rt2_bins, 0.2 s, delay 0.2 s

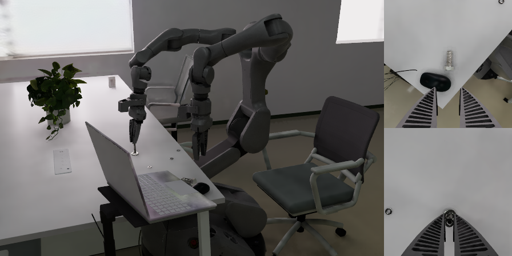R 600 -90 78, 16 5 -99, 25 -97 0, 17. L 414 343 152, 0 0 -100, -77 -64 0, 46. Camera 964 1745 817, -32 -88 -34, -94 34 0

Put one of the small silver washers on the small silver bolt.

0 128 128 127 128 128 128 224 128 128 128 128 128 128 156
